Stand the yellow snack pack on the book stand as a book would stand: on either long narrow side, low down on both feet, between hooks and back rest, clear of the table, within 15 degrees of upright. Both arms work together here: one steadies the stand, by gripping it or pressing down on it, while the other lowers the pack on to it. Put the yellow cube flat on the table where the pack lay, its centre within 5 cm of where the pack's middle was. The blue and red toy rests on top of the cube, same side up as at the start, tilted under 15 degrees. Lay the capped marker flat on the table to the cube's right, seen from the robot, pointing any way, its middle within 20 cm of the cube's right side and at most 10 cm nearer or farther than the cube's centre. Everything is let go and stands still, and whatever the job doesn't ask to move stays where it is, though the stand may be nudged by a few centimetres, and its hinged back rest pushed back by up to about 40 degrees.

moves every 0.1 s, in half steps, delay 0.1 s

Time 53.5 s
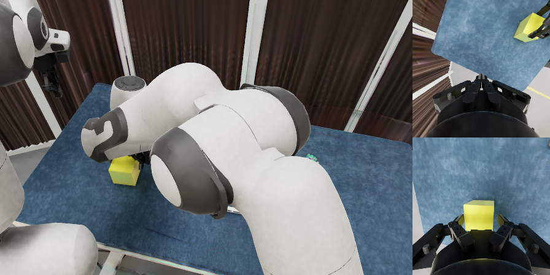C549 R438705398481598502597519485085e508582316 L385670440499600500522500402001e416560335

R489518507495500464500
R488518509498500474500
R491518513499500486500
R499516513499500494500
R503512512
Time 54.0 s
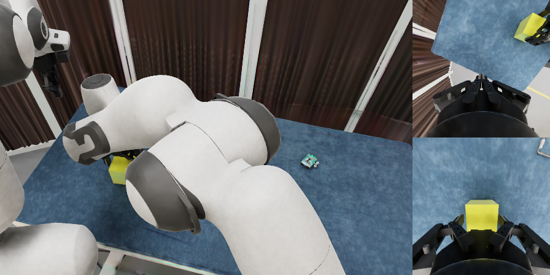C549 R437707398501600500599499485085e500587314 L385670440499600500522500402001e416560335

R502506508
R499504504500500500460
R499502502499498502460
R498504500499498502460
R498504500499500502460
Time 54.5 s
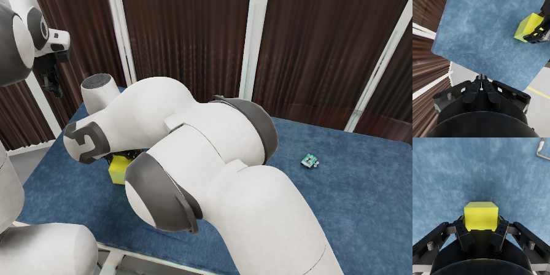C549 R437708399501600501599499485068e500589315 L385670440499600500522500402001e416560335

R500506498498500500460
R500504500498500500460
R500504500498500500460
R500504500
R500504500
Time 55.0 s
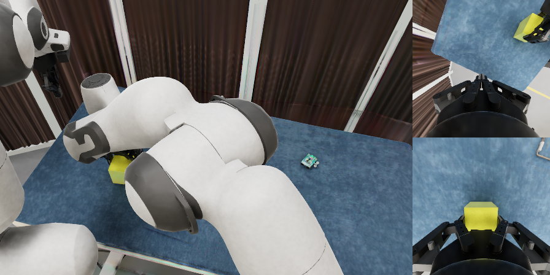C549 R437708399501600500599499485068e500589315 L385670440499600500522500402001e416560335

R500504498
R500504498
R500504498
R500504498
R500504498
R500504498
R500504498
R500504498
R500504498
R500504498
R500490498
R500476498
R511440495
R523404492
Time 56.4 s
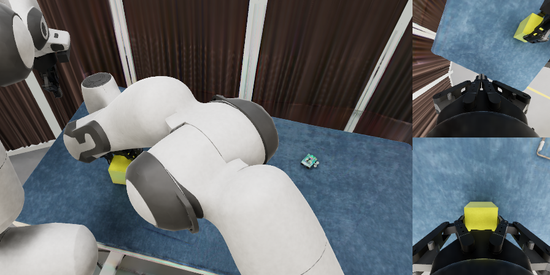C549 R437707399501600499599499485068e501587315 L385670440499600500522500402001e416560335

R571396478502502501490
R618398462
R663422443500502500490
R690444428
R696460420502502500490
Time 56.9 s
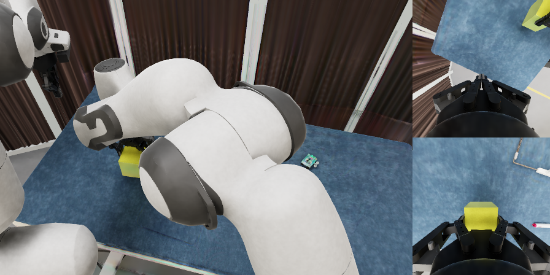C549 R450697398501600498599499483068e508578311 L385670440499600500522500402001e416560335

R694468417
R687470416504504501490
R683468417505504503490
R681468418505502503490
R680468418505502503490
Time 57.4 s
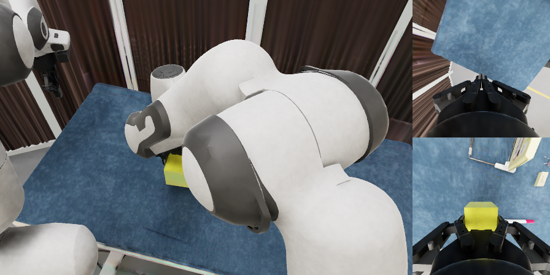C549 R484696389502600497598497481068e522565303 L385670440499600500522500402001e416560335

R678468419505502503490
R676468421507504502490
R674470421507504502490
R672470420507502502490
R668472421505502503490
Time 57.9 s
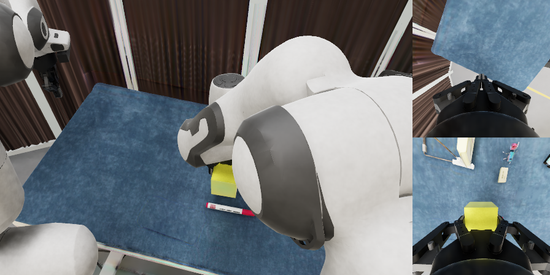C549 R518694380503600497598497479068e534557294 L385670440499600500522500402001e416560335

R666474421505502505490
R662476422505502505490
R660478423507504504490
R654490424507504504490
R648500426507504504490
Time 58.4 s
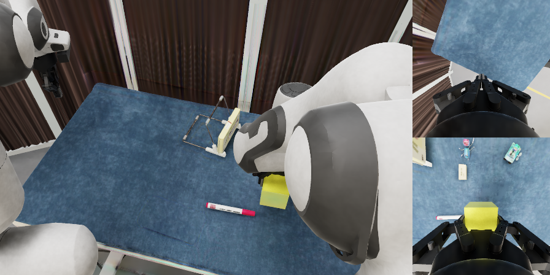C549 R552693370503600497597496477068e544553286 L385670440499600500522500402001e416560335

R604532439507502504490
R562558452505500503490
R517568467
R493572481
R487558489
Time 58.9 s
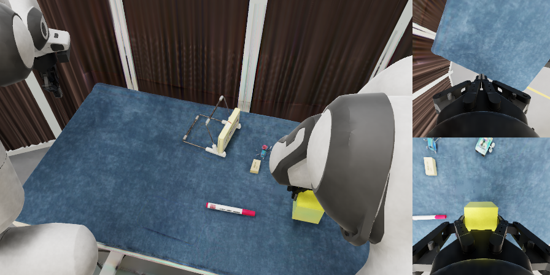C549 R571701362502600498597497476068e548553287 L385670440499600500522500402001e416560335

R488542493e498512533
R488526495e502508518
R493514498505504505490
R498504499507506502490
R497504497505504503490
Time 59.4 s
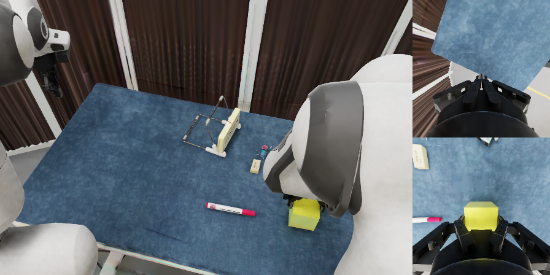C549 R570707362502600498597497477068e547556294 L385670440499600500522500402001e416560335

R497504495505504503490
R497502495505504503490
R496502493505504503490
R496502493503504503490
R496502491
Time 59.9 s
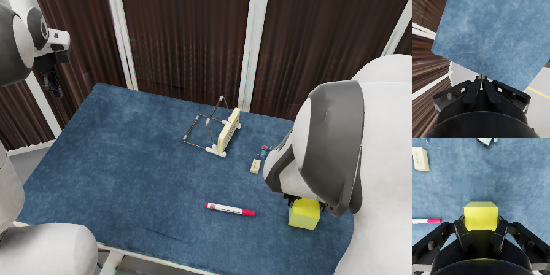C549 R570707362502600499597498477068e548556294 L385670440499600500522500402001e416560335

R496502491
R496502491
R496500493
R496500493
R496500493
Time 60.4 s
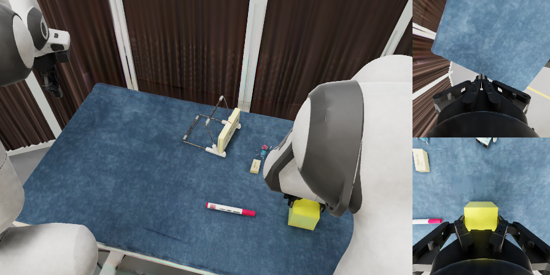C549 R570707362501600500597499476068e548556294 L385670440499600500522500402001e416560335

R496500493500500500517
R496500493500500500517
R496500493500500500517
R496500493500500500514
R497498497
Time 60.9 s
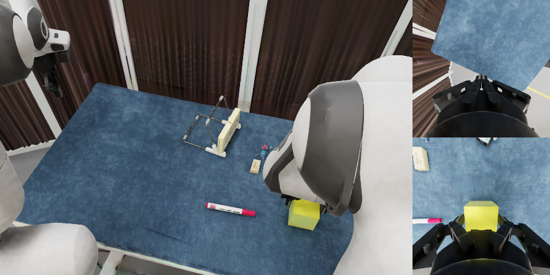C549 R570708361501600499597499476085e548556294 L385670440499600500522500402001e416560335

R498496500
R499494502
R499494502
R499496502
R499496502
R499496502
R498496500
R498482500
R498470500
R498446500
R497428497
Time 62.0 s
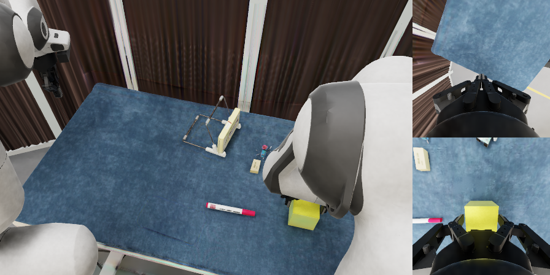C549 R569707362501600500597499476085e548555292 L385670440499600500522500402001e416560335

R496400501
R495380505
R482398552500504500462
R472422594500504500462
R463464631497504497462
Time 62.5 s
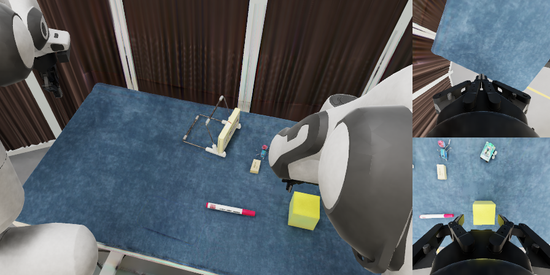C549 R567690366500600502597501475077e549552281 L385670440499600500522500402001e416560335

R457500651493504498477
R452528664491506498492
R456546672491506496500
R459554675491506496500
R462552677491506498500
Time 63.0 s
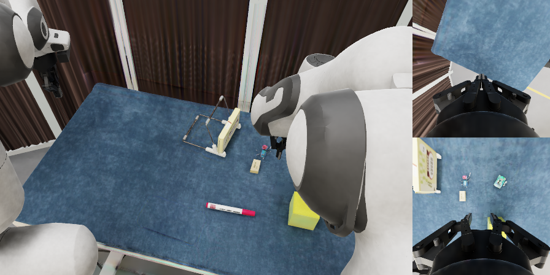C549 R557686395500600503597501474047e544557295 L385670440500600500522500402001e416560335

R464560670491506498500
R466566661494508500500
R476582626494506500500
R485596590494506500500
R497588552494504500500
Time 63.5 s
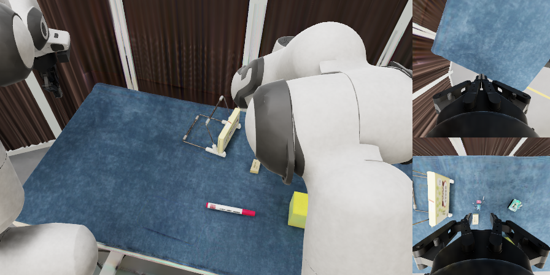C549 R549695420500600502596500472047e539570316 L385670440500600500522500402001e416560335

R505572530496504499500e509554551
R509542518e512532530
R510520514
R513506511
R513504509
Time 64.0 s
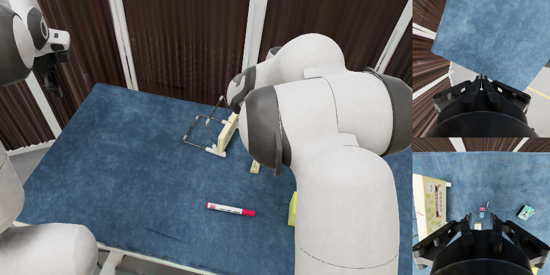C549 R549704422500600500596500472047e539577323 L385670440500600500522500402001e416560335

R510506508
R510508506
R509508504
R507508502
R504506501
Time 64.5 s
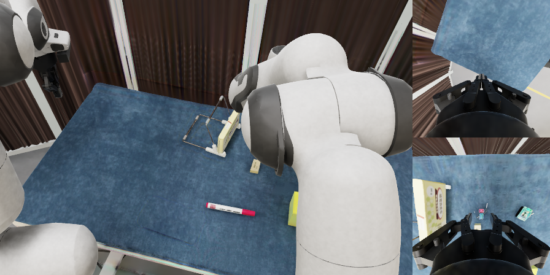C549 R550704423500600501595500470047e539578323 L385670440500600500522500402001e416560335

R500504500
hold
hold
hold
R501496498
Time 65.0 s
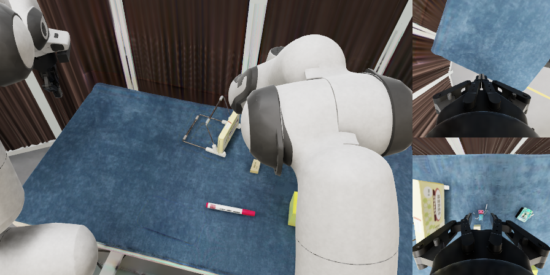C549 R550705424501600500596499471047e539579324 L385670440500600500522500402001e416560335

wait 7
R500510500
R501524504
R500536502
R500546500
R501546504
R500542508
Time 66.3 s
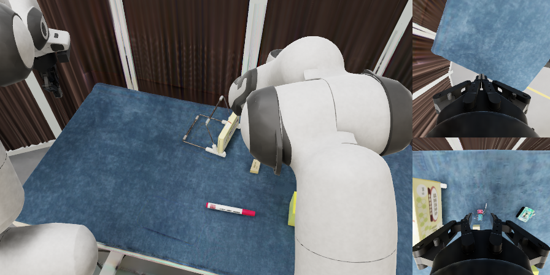C549 R550708422501600499596499470047e539580325 L385670440500600500522500402001e416560335

R499534511
R497528513
R495520514
R495516514
R495512514
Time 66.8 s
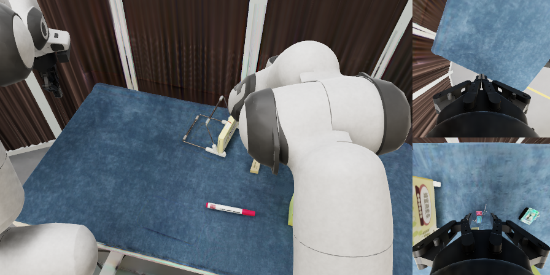C549 R551712422502600498596498471047e539582327 L385670440500600500522500402001e416560335

R493512514
R493512514
R495512514
R495512512503500503460
R498508507501500504460
R497504505500500502460
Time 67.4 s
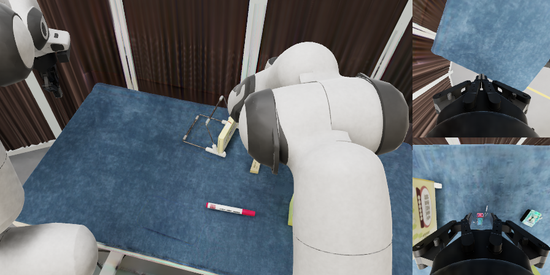C549 R550713423502600500596498471039e539583327 L385670440500600500522500402001e416560335

R499500502500500502468
R496498501500500502483
R496500499500500502483
R498500499500500502483
hold
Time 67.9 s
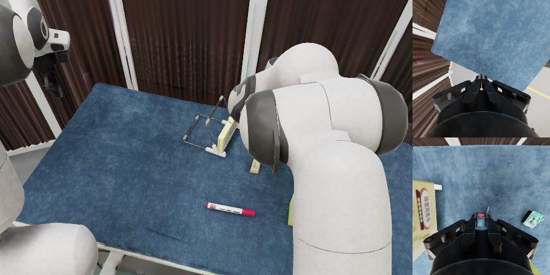C549 R550713424501600500595499470017e540583328 L385670440500600500522500402001e416560335

hold
hold
hold
hold
hold
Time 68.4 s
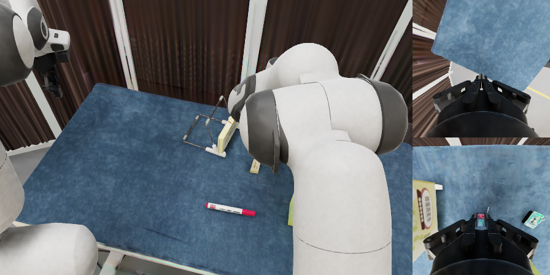C549 R550713424500600500596500471017e540582327 L385670440500600500522500402001e416560335

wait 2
R500486498
R500474498
R501434496
R501396496500502500490
R512370458498506500490
R521356420496510499490
R536378371495516497490
R543404333495520497490
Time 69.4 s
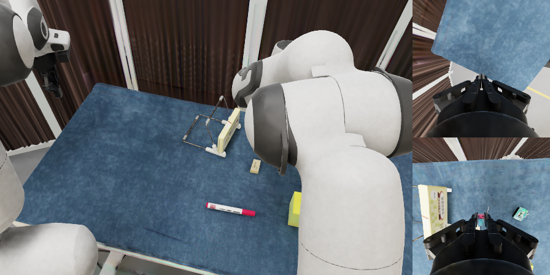C549 R552698423499600502595502468017e541575320 L385670440500600500522500402001e416560335

R547430307495520497490
R549444298497520495490
R549450300499520494490
R546450305499520494490
R543454308501520496490
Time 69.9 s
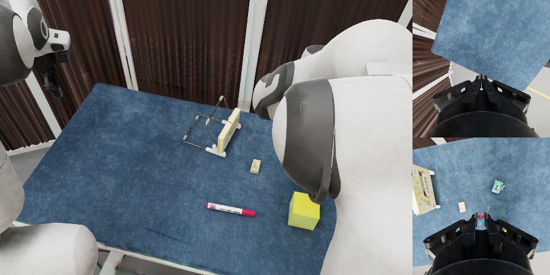C549 R563687395499600500590501457017e545559299 L385670440500600500522500402001e416560335

R541456310501522496490
R531494344501516498490
R521530377503510497490
R512554423503506495490
R505568455500502494490
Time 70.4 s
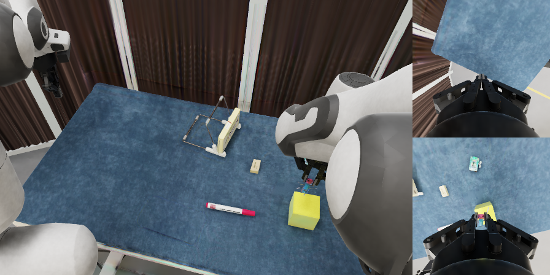C549 R570684368498600501585502448017e550551278 L385670440500600500522500402001e416560335

R502554477499500494490
R503542489497500495490
R503526495
R501516498
R500508498
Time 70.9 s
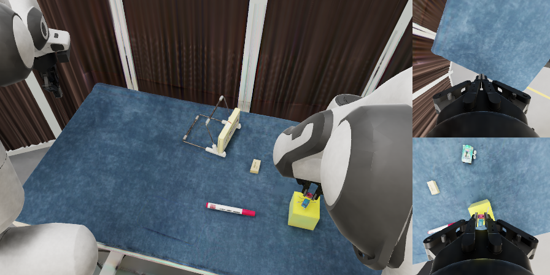C549 R570692364500600501585501447017e550551280 L385670440500600500522500402001e416560335

hold
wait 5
R499506502
R499508504
R500510508
R500512510
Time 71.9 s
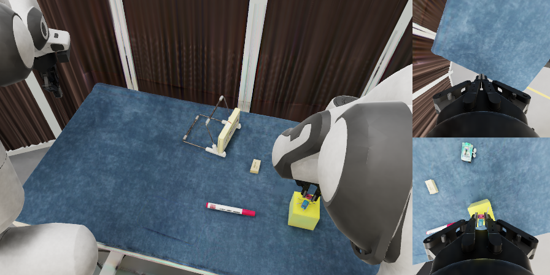C549 R570694364500600500585500448017e550552282 L385670440500600500522500402001e416560335

R501514512
R501514512
R500510510
R498504509
R498502507500502502530
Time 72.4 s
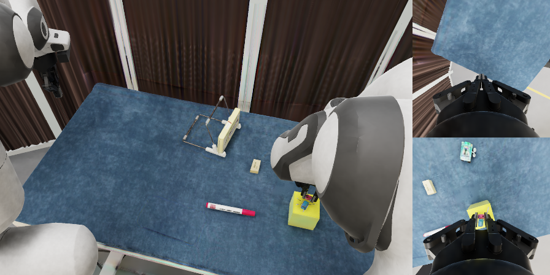C549 R571696365501600500585499448017e549552284 L385670440500600500522500402001e416560335

R498502507500502502530
R498502507500502502530
R497502505500500502521
R499500504500500500509
R499500502
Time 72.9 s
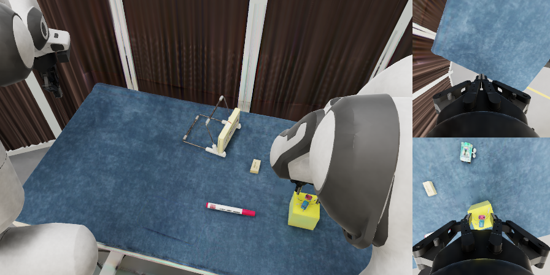C549 R570696365501600500585499447047e549553285 L385670440500600500522500402001e416560335

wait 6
R500486498
R500474498
R500448498500502500500
R499424494500506500500
R477406491500524500491
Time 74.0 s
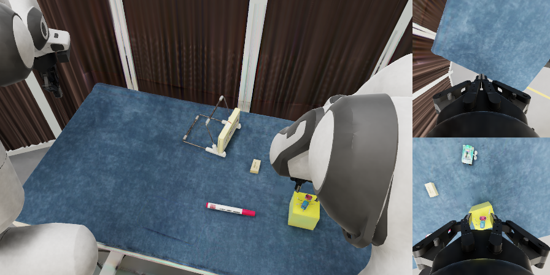C549 R570695367501600500585499447047e549552284 L385670440500600500522500402001e416560335

R456398488500542500491
R412434485500568500492
R378472483500586498500
R359512480497594497500
R352540477497596497500
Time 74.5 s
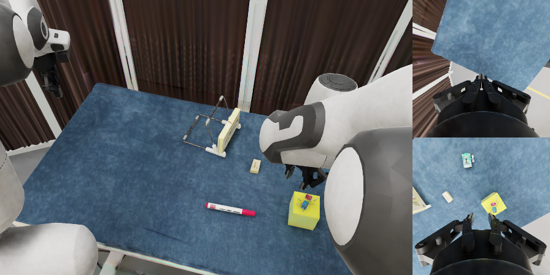C549 R554683368499600501555501417038e547550275 L385670440500600500522500402001e416560335

R355550481497596497500
R361556487499598496500
R372568493498598499500
R382580498500598498500
R418588500498570500500
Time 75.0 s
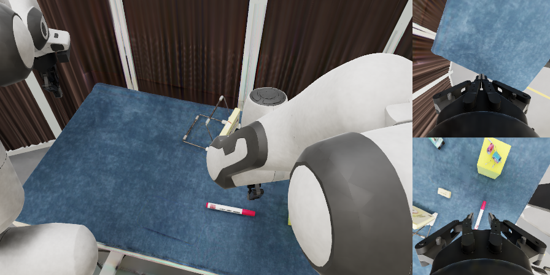C549 R525693366500600501497501400038e541552281 L385670440500600500522500402001e416560335

R448592505498540500500
R480576509498520500500
R497558511498512499500
R502532510500508498500
R502512510500506500500
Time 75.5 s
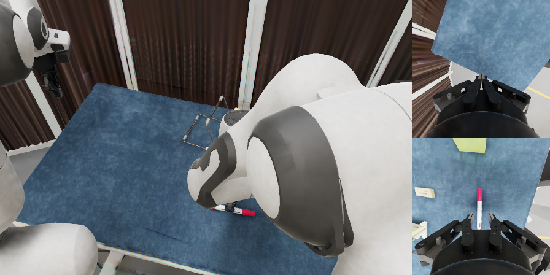C549 R518706365501600499482499402038e536556293 L385670440500600500522500402001e416560335

R502500508
R501494506
R503496503
R502496501
R502496501
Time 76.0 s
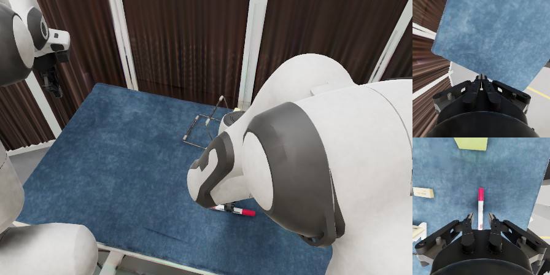C549 R518707366500600499481500402038e535557295 L385670440500600500522500402001e416560335

R504496501
R504496501
R504498499
R504498499
R504498499
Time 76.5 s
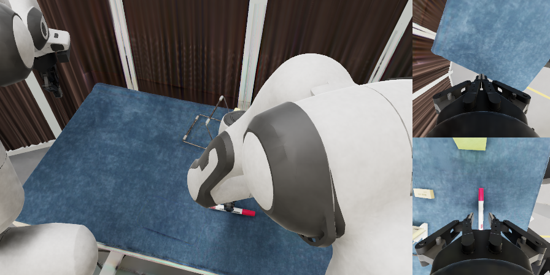C549 R518707366500600500479500402038e535557295 L385670440500600500522500402001e416560335

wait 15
R500512498
R500526500
R501538498
R501552498
R500554502
R499554504
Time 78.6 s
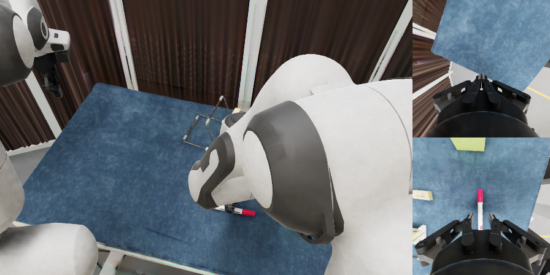C549 R519709365501600499479499402038e535557296 L385670440500600500522500402001e416560335

R498548507
R498544509
R497534511
R497528513
R495522514
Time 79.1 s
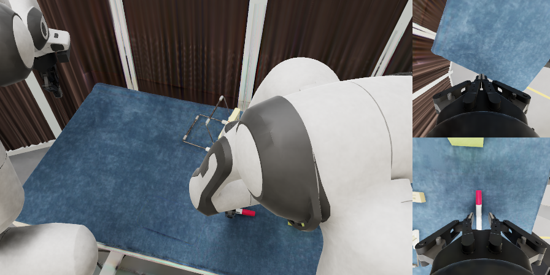C549 R519713364501600499479499402038e534559299 L385670440500600500522500402001e416560335

R495520514
R495520514
R495520514
R497520513502498500462
R497518511500500500462
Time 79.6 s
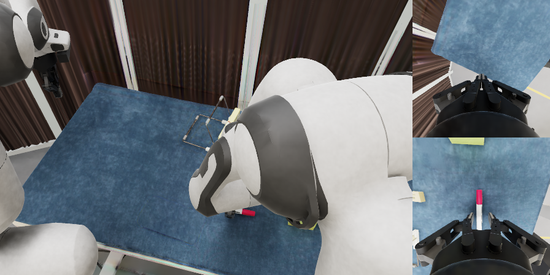C549 R519714365500600500479500402038e534560300 L385670440500600500522500402001e416560335

R498512509500500500462
R499504504500500500477
R500502500500500500485
R500502498500500500485
R500502498500500500485
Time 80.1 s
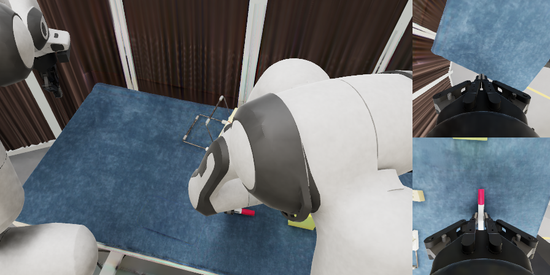C549 R519716367500600500479500402016e533561302 L385670440500600500522500402001e416560335

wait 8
R500486498
R500472498
R500430498500494500490
R500388498500488500490
R517344494500482500490
R538310488500478500490
R591326475502450500490
R637358464502424500490
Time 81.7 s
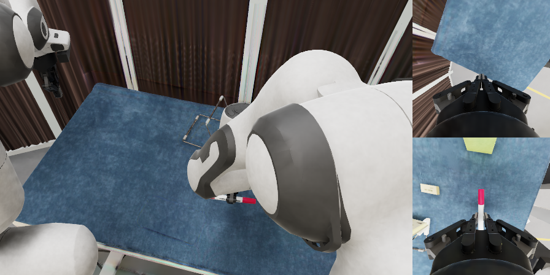C549 R520697369499600499493499400016e538555290 L385670440500600500522500402001e416560335

R676410452503412497490
R690452442501410496490
R689478440500412494490
R680486443499414494490
R672484447499414496490
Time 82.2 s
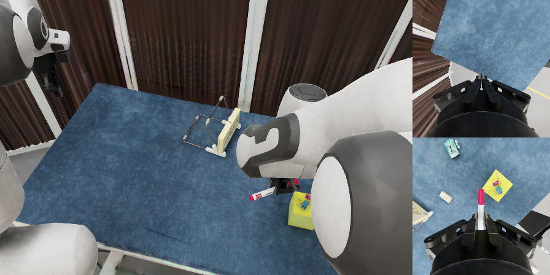C549 R550688365499600500543500410016e547550275 L385670440500600500522500402001e416560335

R669480452501414498490
R667480452501412498490
R666482456501410498490
R660504462501412496490
R655528468499416496490
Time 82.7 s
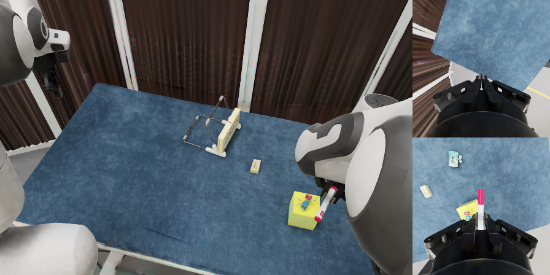C549 R584688358499600501585502448016e553551275 L385670440500600500522500402001e416560335

R612578478499442496490
R571620488497468497490
R534632496493486496490
R514628499490492494490
R503596505493496496490
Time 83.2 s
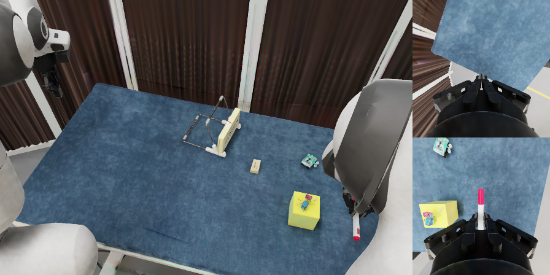C549 R601702354499600503597501475016e555555289 L385670440500600500522500402001e416560335

R500562508
R502530510
R502508510
R502496508
R500498506
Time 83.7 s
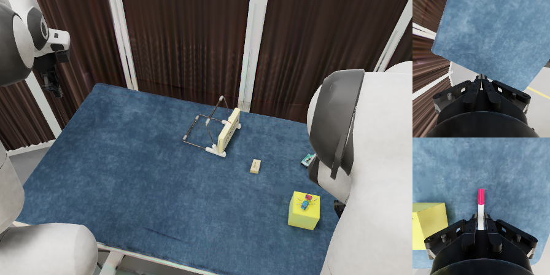C549 R602715354502600499597498477016e555562305 L385670440500600500522500402001e416560335

R497498505
R497498505
R497498505
R497498505
R497498505
R497498505
R497498505
R497498505
R497498505500500502523
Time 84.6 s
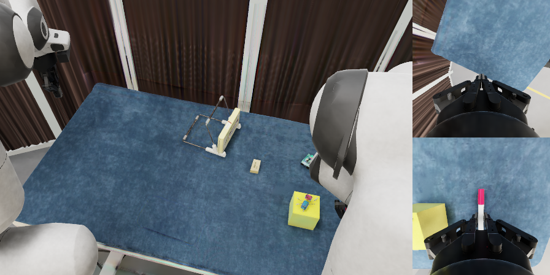C549 R602715354501600500597499476016e555562305 L385670440500600500522500402001e416560335

R497498505500500502523
R497498503500500502523
R497498505500500502515
R499494504
R500492502
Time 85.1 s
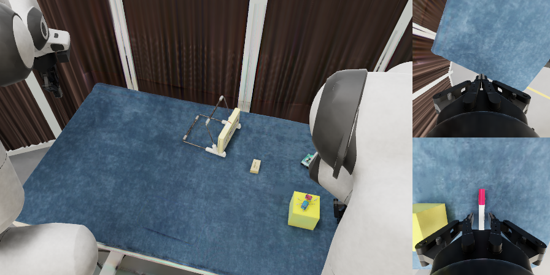C549 R602716354501600500597499477038e555563305 L385670440500600500522500402001e416560335

R500494500
R498494499
R496494499
R496494499
R496494499
R496494499
R496482499
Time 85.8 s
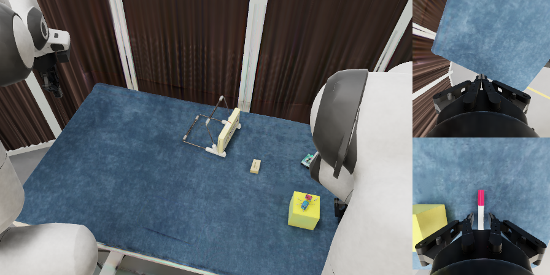C549 R602716355500600500597499476038e555562304 L385670440500600500522500402001e416560335

R496468499
R505440503
R513414503
R522386507
R525368508
